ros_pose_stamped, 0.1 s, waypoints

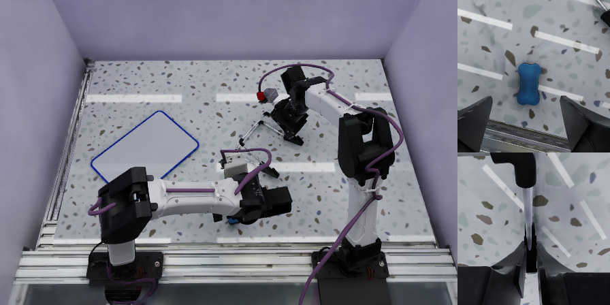R 404 -172 41, 17 20 -97, 78 -62 1, 13. L 149 10 93, 59 18 -79, 28 -96 0, 82. Camera -185 28 969, 49 0 -87, 0 -100 0
right_pose: {position: {x: 0.4045, y: -0.1719, z: 0.0405}, orientation: {x: -0.893, y: -0.431, z: -0.121, w: 0.051}}
right_gripper: {position: 0.0135}
left_pose: {position: {x: 0.1491, y: 0.0099, z: 0.0929}, orientation: {x: -0.936, y: -0.134, z: -0.323, w: 0.048}}
left_gripper: {position: 0.0815}

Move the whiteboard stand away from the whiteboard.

right_pose: {position: {x: 0.3928, y: -0.1823, z: 0.0764}, orientation: {x: -0.862, y: -0.494, z: -0.101, w: 0.062}}
right_gripper: {position: 0.0000}
left_pose: {position: {x: 0.1520, y: 0.0138, z: 0.0952}, orientation: {x: -0.932, y: -0.129, z: -0.336, w: 0.054}}
left_gripper: {position: 0.0817}
